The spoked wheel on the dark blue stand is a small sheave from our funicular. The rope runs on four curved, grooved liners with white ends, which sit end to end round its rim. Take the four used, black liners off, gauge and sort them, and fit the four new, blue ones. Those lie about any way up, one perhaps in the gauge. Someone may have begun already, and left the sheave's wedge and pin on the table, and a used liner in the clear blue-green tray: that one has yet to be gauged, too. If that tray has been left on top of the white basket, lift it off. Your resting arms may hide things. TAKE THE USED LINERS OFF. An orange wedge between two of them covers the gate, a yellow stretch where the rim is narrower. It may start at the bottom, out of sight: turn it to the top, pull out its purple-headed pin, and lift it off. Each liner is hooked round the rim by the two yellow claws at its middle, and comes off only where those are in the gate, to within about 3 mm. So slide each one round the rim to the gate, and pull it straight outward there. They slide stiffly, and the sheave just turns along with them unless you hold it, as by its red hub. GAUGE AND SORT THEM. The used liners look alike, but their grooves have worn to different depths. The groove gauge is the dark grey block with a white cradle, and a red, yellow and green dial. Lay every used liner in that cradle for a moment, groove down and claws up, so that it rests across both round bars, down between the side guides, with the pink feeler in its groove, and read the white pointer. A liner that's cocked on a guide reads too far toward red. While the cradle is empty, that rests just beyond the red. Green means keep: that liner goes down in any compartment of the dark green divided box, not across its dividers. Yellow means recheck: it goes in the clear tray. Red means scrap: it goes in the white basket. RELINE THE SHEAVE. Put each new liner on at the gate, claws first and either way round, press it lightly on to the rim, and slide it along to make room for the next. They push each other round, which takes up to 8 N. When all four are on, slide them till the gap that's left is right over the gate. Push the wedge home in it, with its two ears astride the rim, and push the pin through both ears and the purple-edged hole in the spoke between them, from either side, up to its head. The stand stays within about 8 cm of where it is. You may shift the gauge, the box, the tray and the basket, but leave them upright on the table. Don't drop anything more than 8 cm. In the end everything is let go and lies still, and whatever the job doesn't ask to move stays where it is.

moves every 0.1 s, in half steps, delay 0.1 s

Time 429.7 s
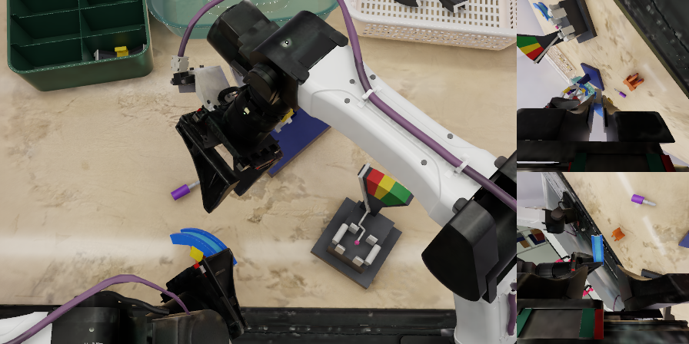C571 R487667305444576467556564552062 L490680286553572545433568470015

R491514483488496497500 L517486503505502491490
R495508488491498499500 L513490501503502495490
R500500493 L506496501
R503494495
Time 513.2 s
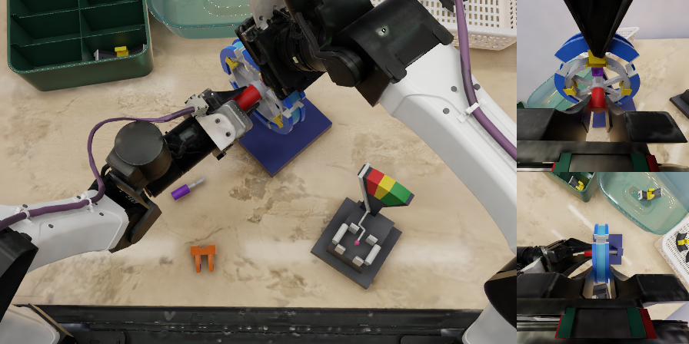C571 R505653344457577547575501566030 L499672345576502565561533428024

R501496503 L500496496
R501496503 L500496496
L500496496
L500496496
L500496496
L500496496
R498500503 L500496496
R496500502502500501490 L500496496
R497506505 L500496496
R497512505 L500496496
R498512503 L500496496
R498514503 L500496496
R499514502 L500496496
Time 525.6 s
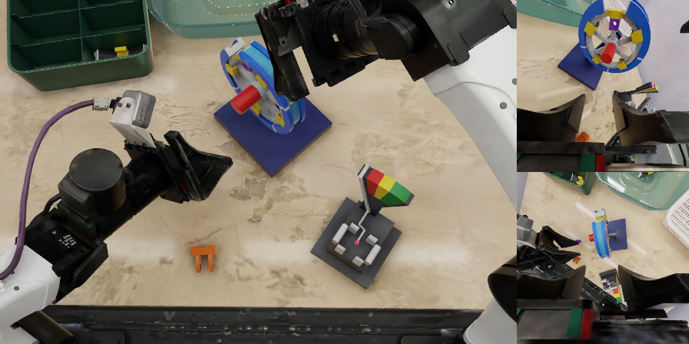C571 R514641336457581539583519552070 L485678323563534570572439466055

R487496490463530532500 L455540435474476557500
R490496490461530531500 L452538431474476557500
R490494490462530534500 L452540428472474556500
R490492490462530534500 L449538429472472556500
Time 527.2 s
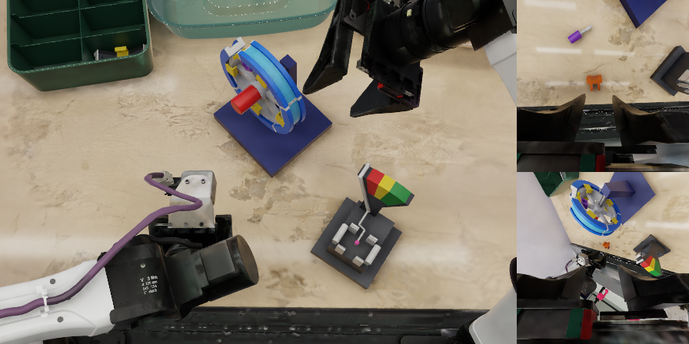C571 R522642328446582516581556485070 L481693290508584554600492498055

R487490506506500510500 L480516495504500516500
R487488506506500510500 L477518496503500518500
R487488506506500510500 L477516496503502518500
R486488508506500510500 L478510499503500515500
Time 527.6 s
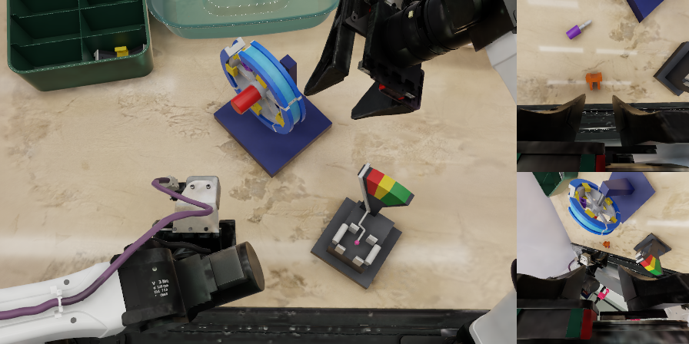C571 R522642327445582515581556484070 L481695289506585553600494498055

R487490511507498508500 L477506500504500514500
R489492512508498507500 L477504500505500512500
R491494511507498504500 L477502500505500512500
R495498509 L478502501505500512500
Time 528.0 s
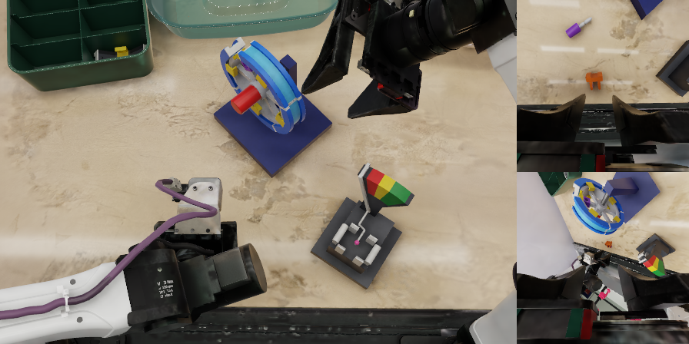C571 R521641328443580516579559485070 L481696288505585553600496498055

R497498505 L478502501504500509500
L485502503503500506500
L490502501
L493502500
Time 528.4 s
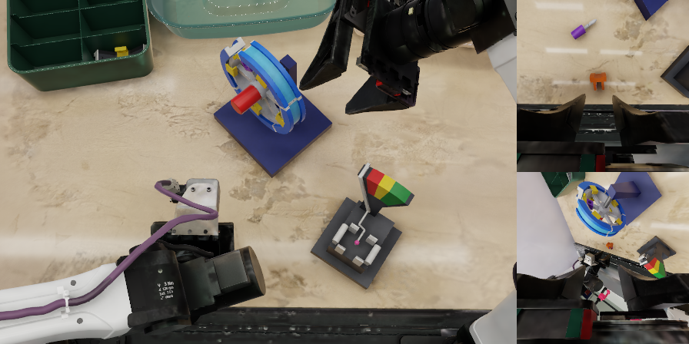C571 R521640329442580517579560486070 L479696288502584554600499498055

L496502500
L497504498
L497504498
L497504498
hold
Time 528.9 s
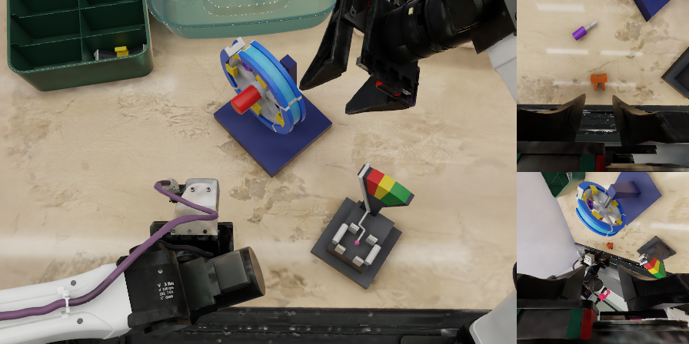C571 R521640329442580517579560486070 L479695289502584555600500498055

hold
hold
R501504498
R501504498
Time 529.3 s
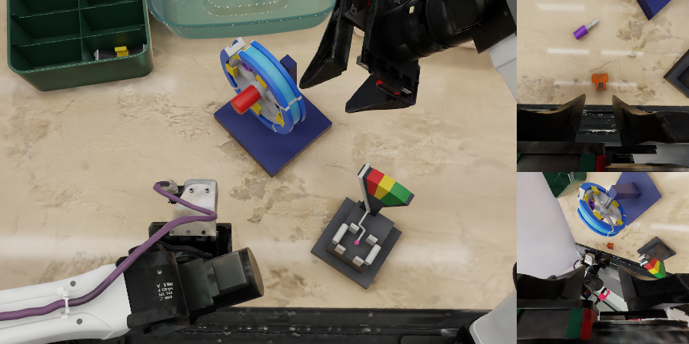C571 R521640329442579518578561486070 L478696289501584555600500498055

R501506498
R503506499
R503506499 L507504504501496498500
R501506498 L514506508501490494500
R501506498 L523526513502486492500
R501504498 L531544518503484490500
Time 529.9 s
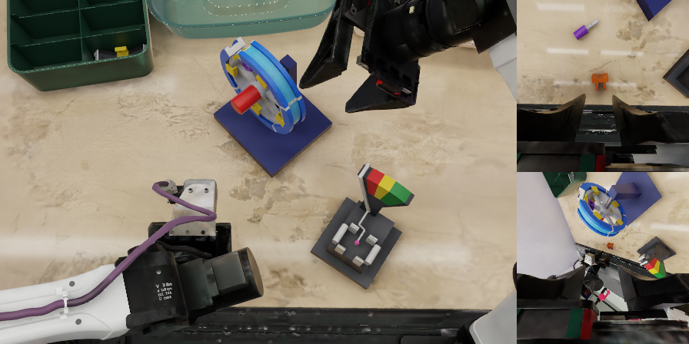C571 R521640329442579518578561486070 L478696289501584555600500499055

R503504499 L530542520503486490500
R501504498 L521540516504490493500
R500504500 L517532514504494493500
R500504500 L510534515503494495500
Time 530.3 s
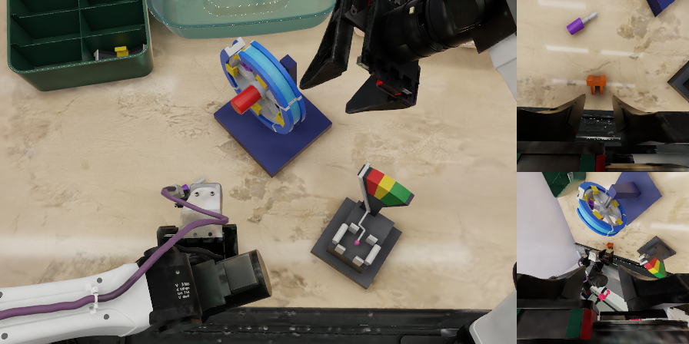C571 R521640329442579517578560486070 L480702289500584555600499502055

R502504501 L506534513503494499500
R502504501 L506524513503494499500
L505518515502494497500
L502516513501494498500
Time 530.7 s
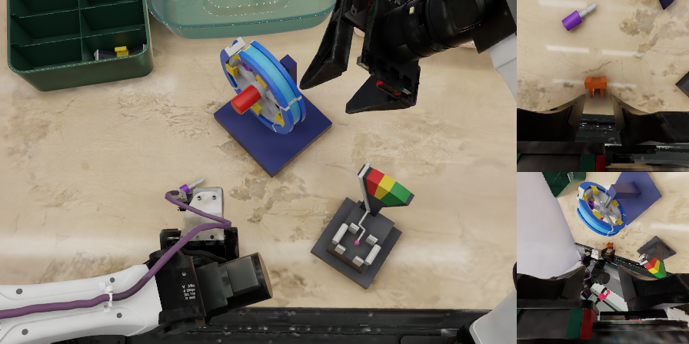C571 R521640329442580517579560486070 L480707289499584554600500502055

L497520512
L498520511502496501500
L498518511
L498514511
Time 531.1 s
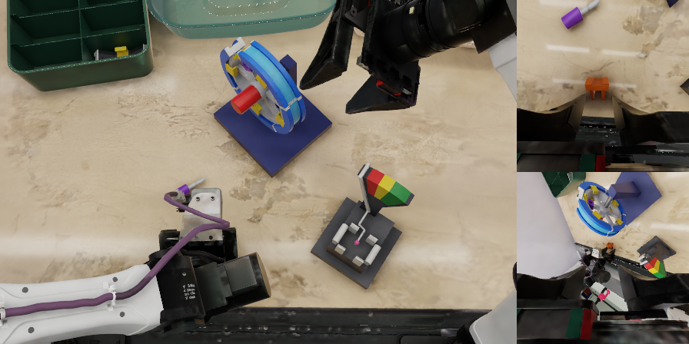C571 R521640328442580517579560486070 L479709289498584554600501503055

L500510512502496501500
L500508512
L500506512
L500506512
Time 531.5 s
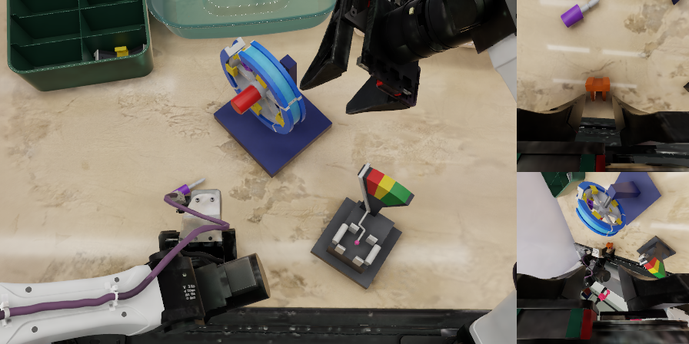C571 R521640328442580517579560486070 L479710289498584554600501503055

L501506510
L500506512
L501506510
L499506506
L498506503
L497506501
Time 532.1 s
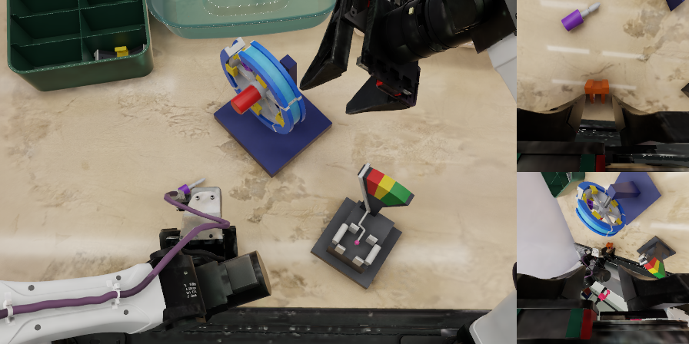C571 R521640329442580517579560486070 L479710290497583556600500504055

L498506499
L497506498
L497506498
L497506498
L497506498
L496506495
L496506495
L496506495
L496506495496500502460
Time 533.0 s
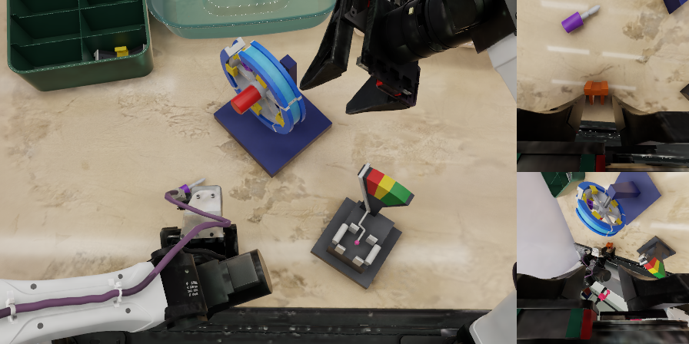C571 R521640329442580517579560486070 L479710291497583556600500504055

L496506495496500502460
L494506494496500502467
L493506492496500502487
L493506492496500502486
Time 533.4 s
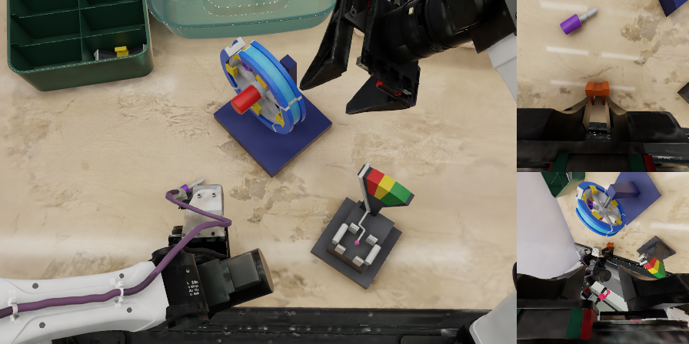C571 R521640329442580517579560486070 L480710292498582557600500505026

L493506492496500502486
L493506492
L492506493
L492506493
L492506493
L493506492
L493506492
L492506493
L492506493
L492506493
L493506492
L492506493
L492506493
L492506493
L489504491495500504490
L484502488493500508490
L474486485493500512490
L467472481491500516490
L475446483493500512490
L496422491497502501490
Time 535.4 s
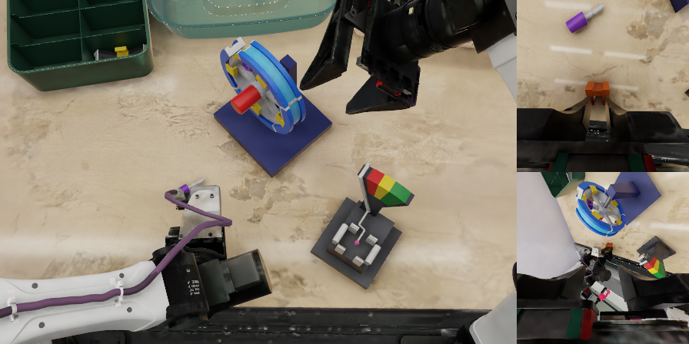C571 R521640329442580517579560486070 L477709290493583555600505505026

L521414500502500489490
L537416508505500480490
L533438507506500482490
L526454503505502484490
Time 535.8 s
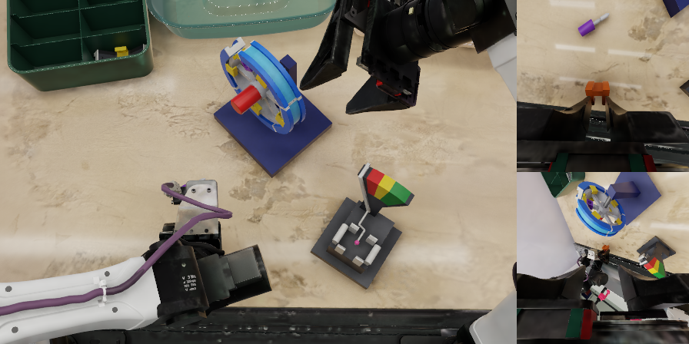C571 R521640329442580517579560486070 L476702290491584553600507505026

L523464504504502486490
L525464505505500484490
L527464506506500485490
L527464506506500485490
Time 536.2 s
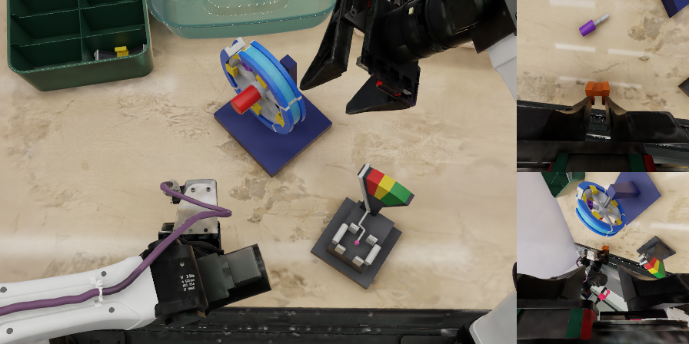C571 R521640329442580517579560486070 L476701289491585553600508505026

L528464507506500485490
L526468508506500485490
L518478506504500489490
L508492502
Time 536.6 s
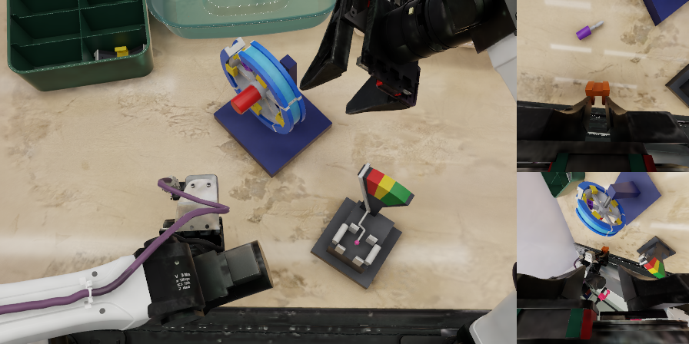C571 R521640329442580517579560486070 L479697290496584554600502505026

hold
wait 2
R491502508500510500500 L509498508504508500490
R482504515498520499500 L516496516508514502490
R454512512494528499500 L531488530517528503490
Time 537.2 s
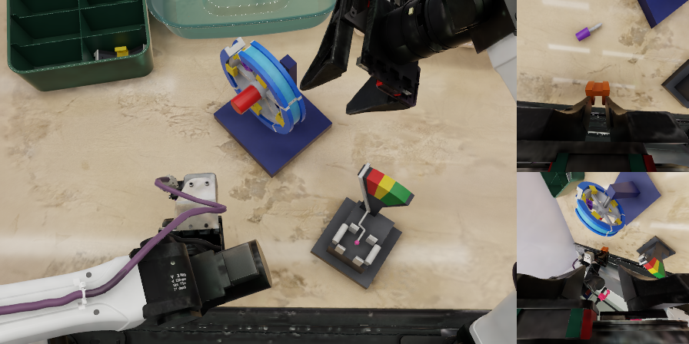C571 R521641329443580517579559484070 L479696290497584554600500505026

R429514507494532499500 L546480545527538502490
R434506503496524500500 L540482542524534502490
R444502500499516502500 L544476548529536503490
R461498500501512503500 L543472553532538505490
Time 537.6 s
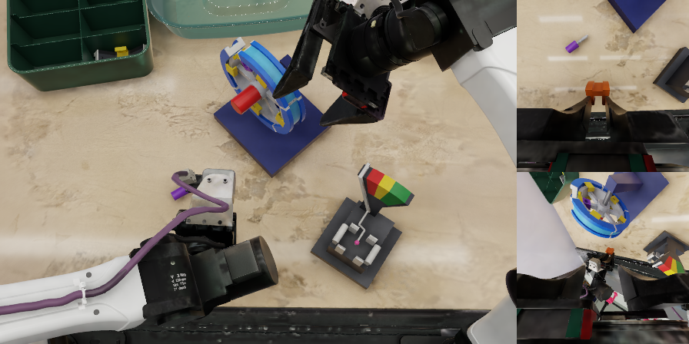C571 R513645327447583517579556475070 L484695294505580560600500491026

R470500504502508501500 L548462560540542507490
R478500501502506501500 L549456563544542507490
R484494504 L544448567549540512490
R491494508502504504500 L540444567550536513490
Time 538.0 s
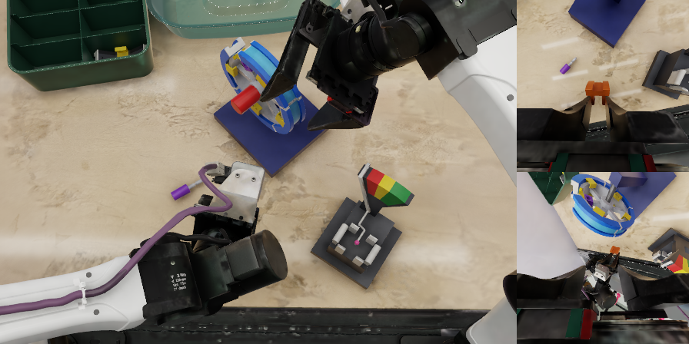C571 R510645326447583518579555473070 L491690300516571569596504473026

R491494508 L534438568554532515490
R491494508 L530432568555530516490
R492494507 L521426568556524519490
R493496505 L515420566558520520490
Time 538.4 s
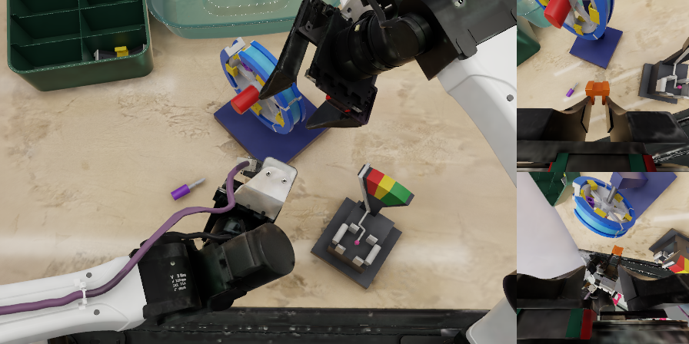C571 R509645327447583519578556472070 L497682308526556579589517459026

R496498502 L510410563560516521490
L503410559557512521490
L498426547547506515490
L493432540540502514490
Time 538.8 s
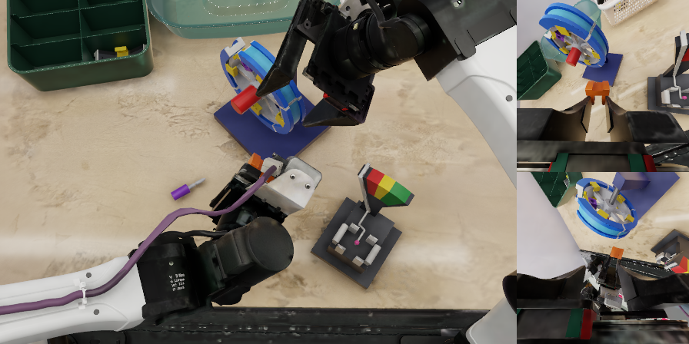C571 R509645328447582520577557472070 L500673314530541586583534456026

L487442534535498511490
L485446530531498511490
L485452526527498509490
L485458522524498507490
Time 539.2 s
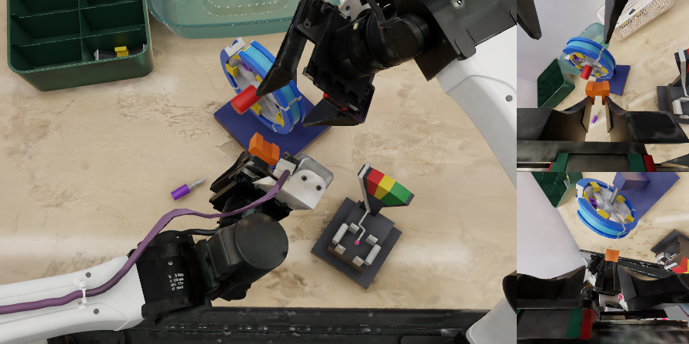C571 R509645328447582520577557472070 L500665319529528592579547461026

L485464519520496505490
L484470516519496504490
L484472516516496505490
L482474515516496505490
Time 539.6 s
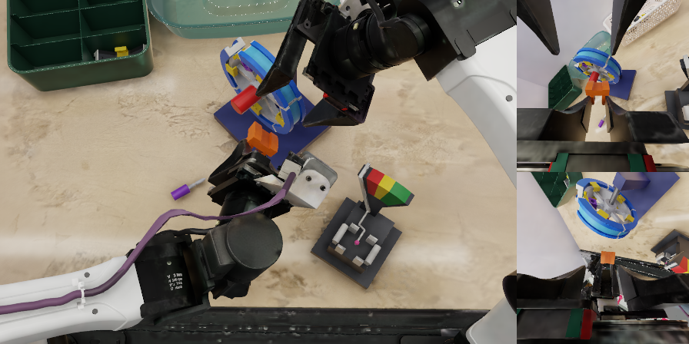C571 R509645328447582520577557472070 L500660320528522594577553465026

L483474513514496504490
L484480512512496500490
L485486510510498499490
L488490509508498498490
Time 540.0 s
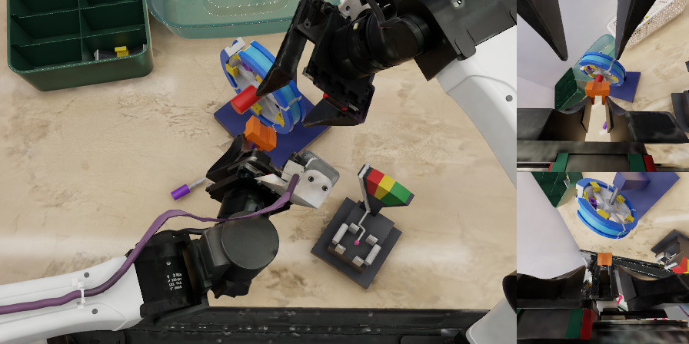C571 R509645328447582520577557472070 L499658321527518595576557468026

L488492509505498499490
L489492507505498496490
L489494507
L492494507
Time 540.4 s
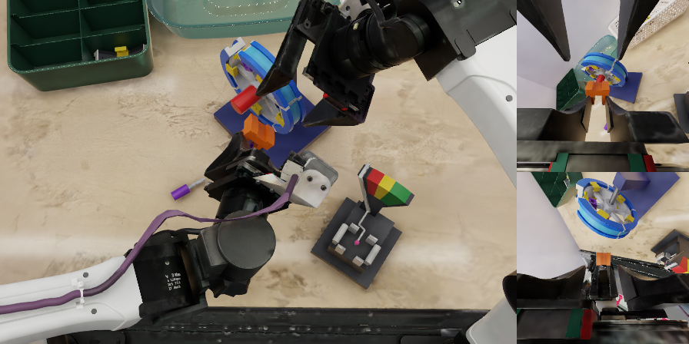C571 R509645328447582520577557472070 L498658322526517595576558469026

L496496502
L502496501
hold
hold
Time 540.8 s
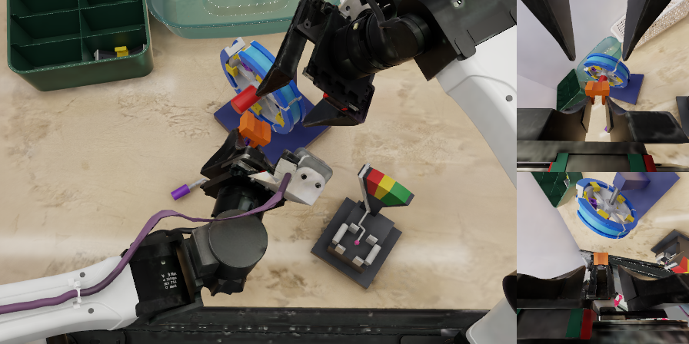C571 R509645328447582520577557472070 L497657322526515595577557470026

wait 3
R502502489493496500500
R503502479487490502500
R502504473474480506500
R500500472463470511500
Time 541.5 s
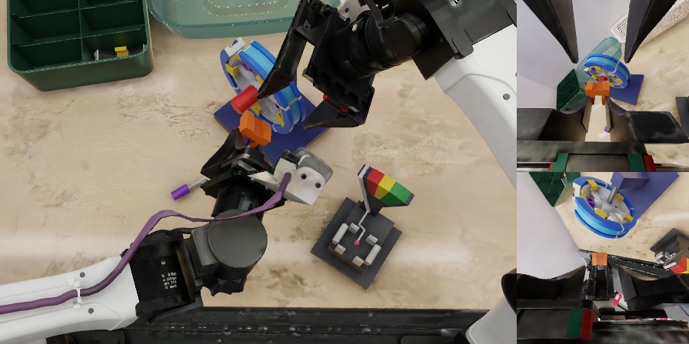C571 R509646327447583517578555471070 L498657322526515595577556470026

R491496492466470519500
R490498510468474523500
R482504508474480522500
R474506501482486520500
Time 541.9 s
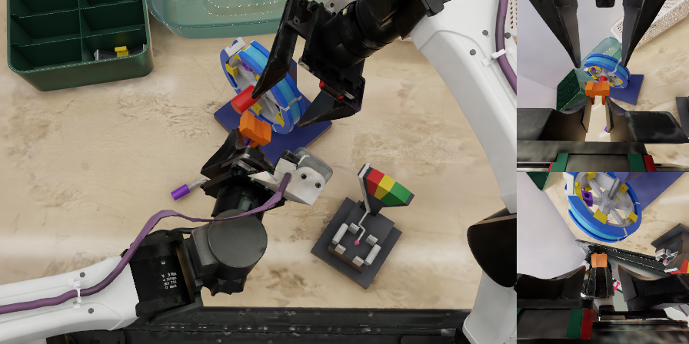C571 R507649330442582499578555472070 L498657322526515595577556470026

R479500488488490514500
R482496478491492511500
R478500474493492508500
R475506472492492507500
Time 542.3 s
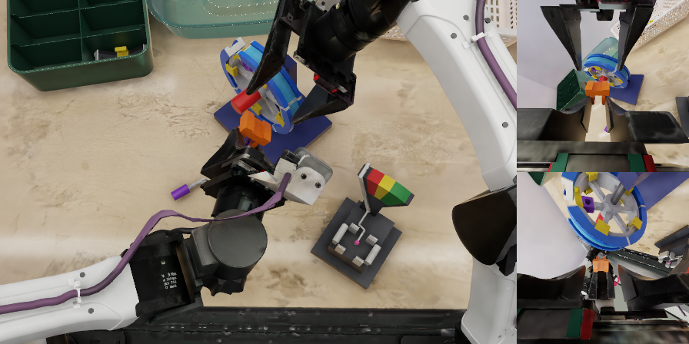C571 R505651331440580493577556471070 L498657322526515595577556470026

R474504473494492506500
R479496481496494507500
R483494481496496507500
R486494480496496507500
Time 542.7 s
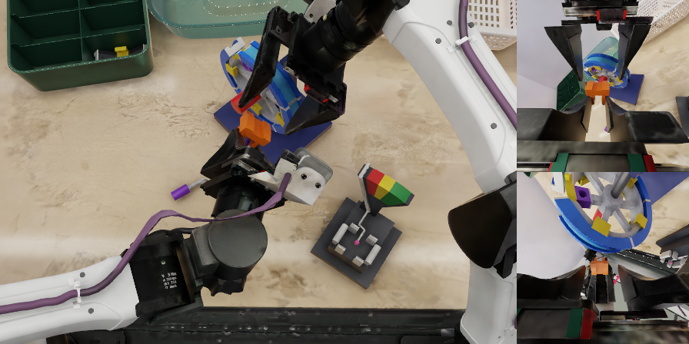C571 R503654328441580489579555472070 L497657322526515595577557470026

R484498477494496506500
R484492477496496507500
R486488480496498507500
R489484482498498508500
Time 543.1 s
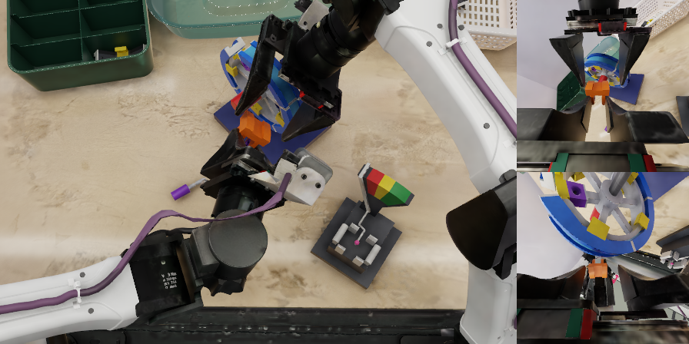C571 R502656327442580487580554472070 L497657322526515595577557470026

R493480484498500508500
R495480485498500508500
R495476485498500508500
R495474485499500509500
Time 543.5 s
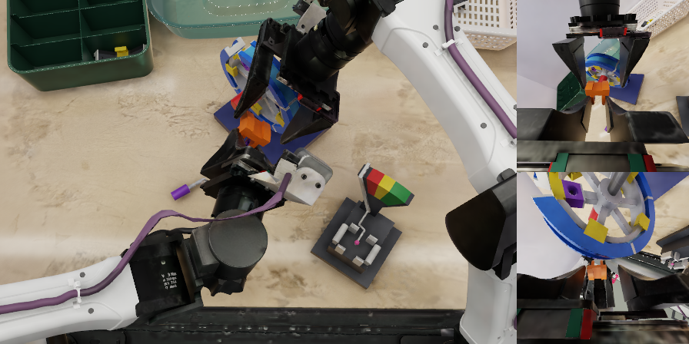C571 R501657326442580486580553472070 L497657322526515595577557470026

R495474485499500509500
R495476485499500509500
R495476488500500507500
R495480493
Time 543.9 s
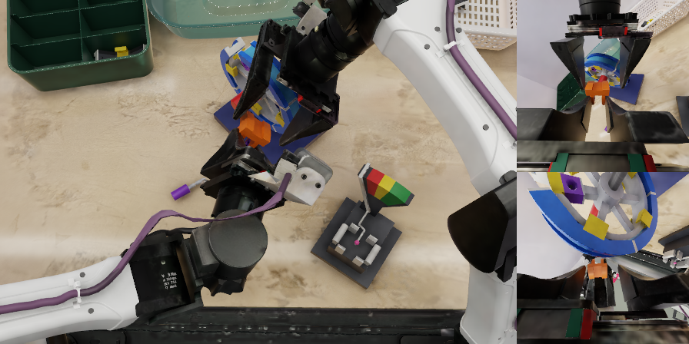C571 R501656325440579486579554471070 L497657322526515595577557470026

R498490496
hold
R501504503
R501504503
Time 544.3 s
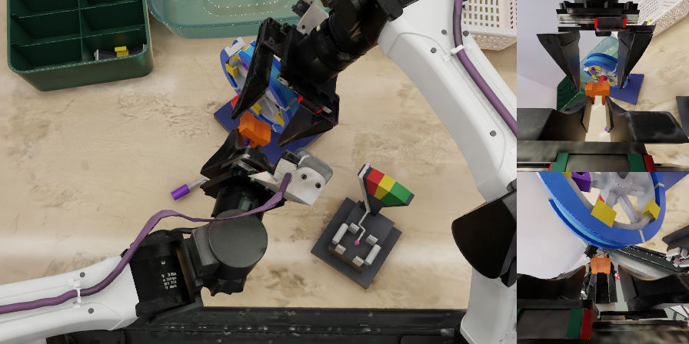C571 R500654324439578486578556472070 L497657322526515595577557470026

R501504503
R501504503
R501504503
R501504503
R501504503
R501504503
R501504503
R501502503500500500460
R501502503500500500460
R501502503500500500465
R501502503500500500487
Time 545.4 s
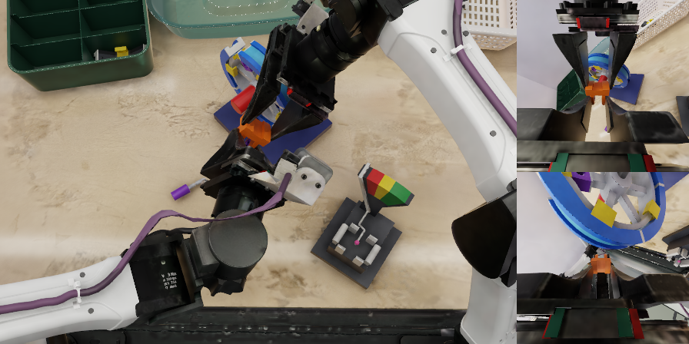C571 R500654324439578486578556472037 L497657322526515595577557470026

R501502503500500500487
R501502503500500500487
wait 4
L500500500500500500525
L500500500500500500525
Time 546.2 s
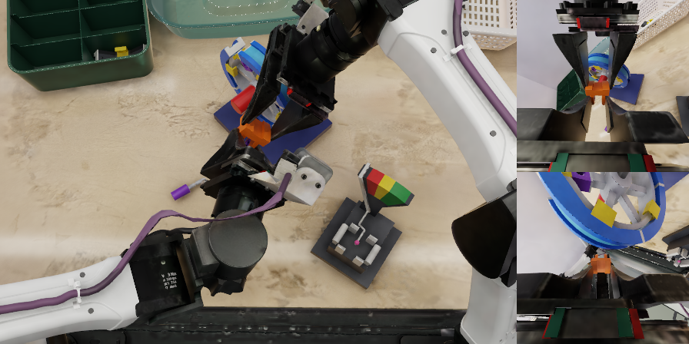C571 R500654324439578486578556472037 L497657322526515595577557470027

L500500500500500500522
hold
hold
hold
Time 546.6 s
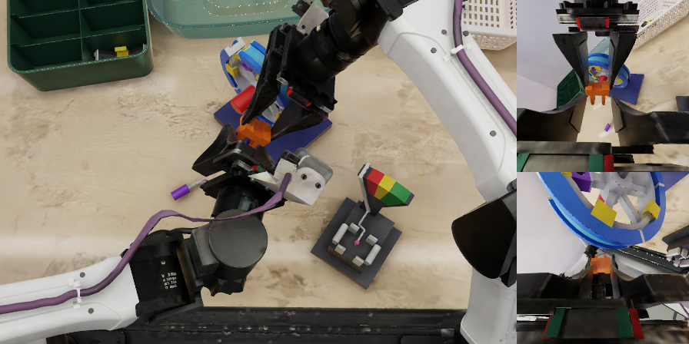C571 R500654324439578486578556472037 L497657322526515595577557470050

hold
L498502499499498502500
L496504495
R500502500503498499490 L489502482499494506500
L481500473498490508500
R509504501512494495490 L490486450497494498500
R520506502518490492490 L499470435495500488500
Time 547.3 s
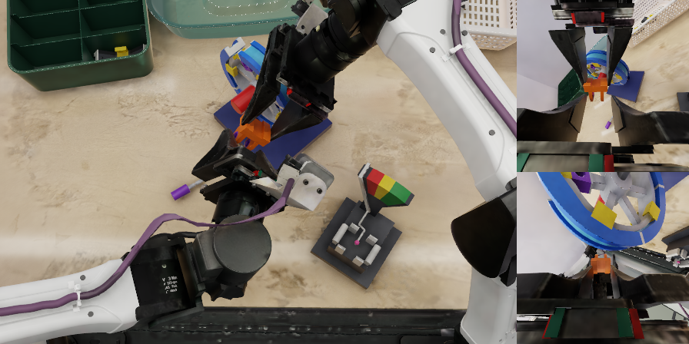C571 R500654324439578486578556472037 L497658320525517595575559470050

R533502498530484488490 L501470438492506470500
R544496491541480485490 L501478450489508459500
R552486486548476484490 L483502474482506451500
R558476480554474483490 L471532483478508450500
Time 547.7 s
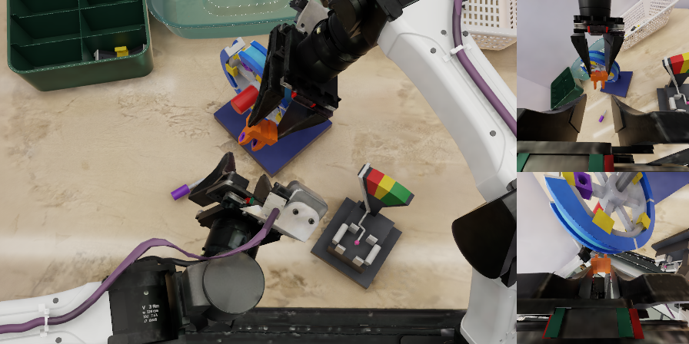C571 R503656325443581490582555484037 L497654311532516593580547464050

R557468482557474485490 L466552487475514451500
R552472486558474483490 L471552490473516450500
R546480492557474482490 L480540495474518446500
R538482499556474479490 L490530497476520442500
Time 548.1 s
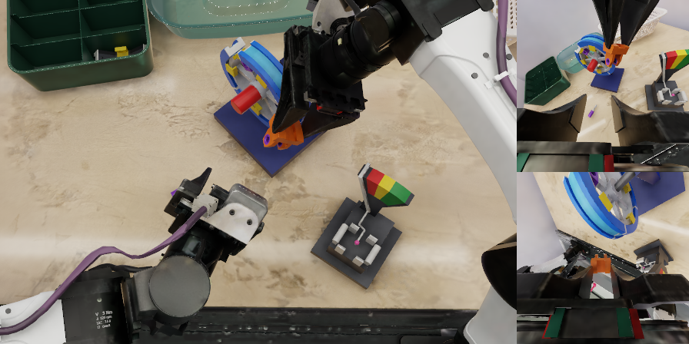C571 R510652323447585502585553504037 L491661309539519590585529457050

R531484511556474479490 L498520499477522440500
R527482518558474480490 L503512502477526440500
R522480526558474480490 L509500508480528438500
R519478532559476481490 L514490512483528437500
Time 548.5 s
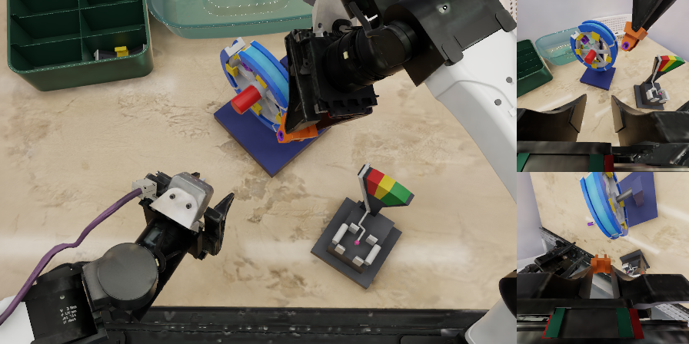C571 R514650324453587517586541530037 L486667310551518584586498449050

R510474538561476482490 L521482519486530436500
R504472544560476484490 L526470527489532436500
R500468551560476484490 L528464535489534436500
R495466557562476485490 L530466540489534438500
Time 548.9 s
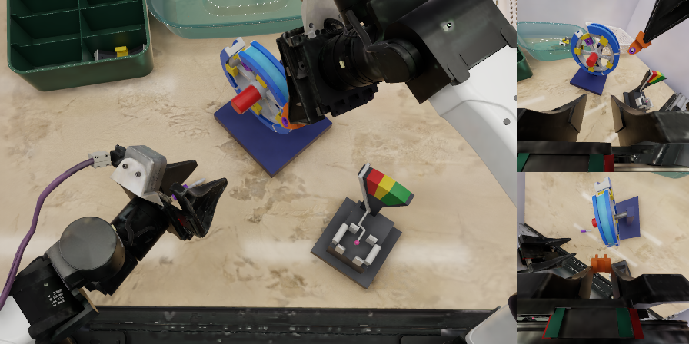C571 R514648328455584531583526550037 L484668316560511580578470445050

R492468553557478485490 L537470544488536440500
R490470550554480487490 L538470545489536443500
R494472534540488491490 L534462524496530456500
R500476523529494494490 L530456524500524463500
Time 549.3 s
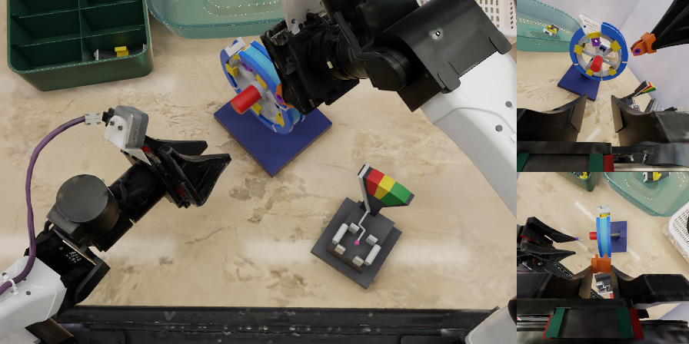C571 R512646335456579542576509564037 L486674325568510573565446446050

R504478514521498496490 L527436525509518468500
R503480506517500498490 L521450540508514474500
R502482504514502499490 L514468540503510479500
R502482501513502501490 L512470530506508482500
